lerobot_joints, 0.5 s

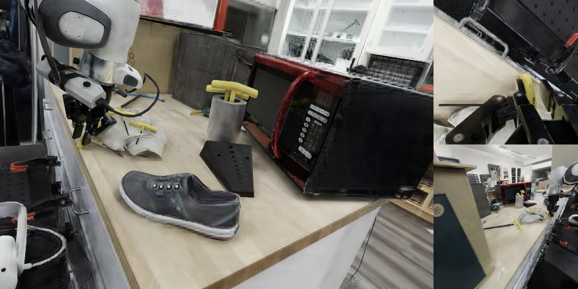R joints 40 -39 -63 -168 -31 129 -27, 265 -20 29, -17 22 -96, -56 78 28, 25. Camera 144 -657 307, 61 70 -38, 79 -59 18
{"j1.pos": 39.5, "j2.pos": -38.8, "j3.pos": -63.5, "j4.pos": -167.7, "j5.pos": -30.9, "j6.pos": 128.7, "j7.pos": -26.5, "grip.pos": 29}

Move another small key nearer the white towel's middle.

{"j1.pos": 39.7, "j2.pos": -37.4, "j3.pos": -64.1, "j4.pos": -168.6, "j5.pos": -31.4, "j6.pos": 131.7, "j7.pos": -26.2, "grip.pos": 29}
